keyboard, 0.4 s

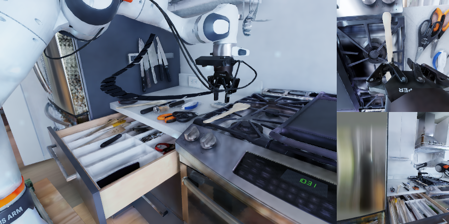R 208 222 741, -3 100 -3, -60 1 80, 52. Camera 318, -2 34 94, 100 6 0

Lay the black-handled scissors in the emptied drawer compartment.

> a36 f6 w26 e3 l1 z5
